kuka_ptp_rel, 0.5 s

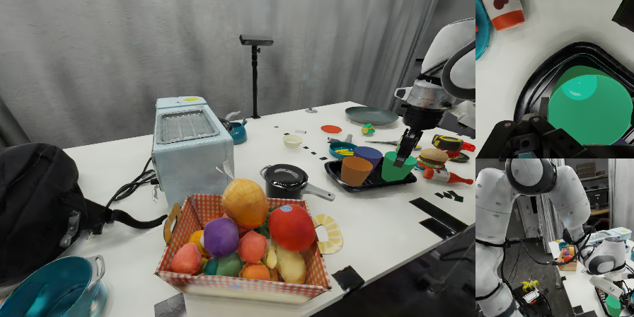R joints -21 28 2 -134 -5 163 -21, 476 -160 76, 0 0 -100, -11 99 0, 76. Camera 398 525 403, 67 -52 -53, -63 -78 -3

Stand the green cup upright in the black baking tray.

PTP_REL {A1 -0.72, A2 -0.70, A3 0.60, A4 -0.04, A5 0.47, A6 -0.97, A7 -0.66}
GRIP(87.6)
